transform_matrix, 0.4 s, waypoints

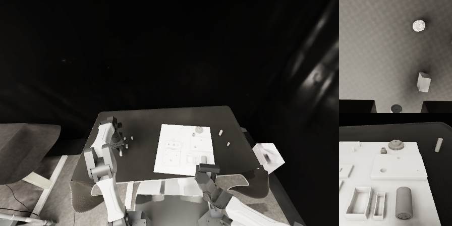R 244 -166 64, 91 -11 -39, -12 -99 1, 55. L 391 353 49, 9 4 -100, 28 -96 -2, 12. Camera -58 20 865, 70 0 -72, -2 -100 -2
right matrix: 0.389 -0.118 0.914 0.244 -0.041 -0.993 -0.111 -0.166 0.921 0.006 -0.391 0.064; gripper: 0.055
left matrix: 0.956 0.280 0.086 0.391 0.277 -0.960 0.042 0.353 0.094 -0.017 -0.995 0.049; gripper: 0.012

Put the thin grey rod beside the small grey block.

right matrix: 0.376 -0.162 0.912 0.241 -0.056 -0.987 -0.152 -0.178 0.925 0.006 -0.380 0.057
left matrix: 0.960 0.270 0.078 0.391 0.269 -0.963 0.030 0.360 0.084 -0.008 -0.996 0.023; gripper: 0.000
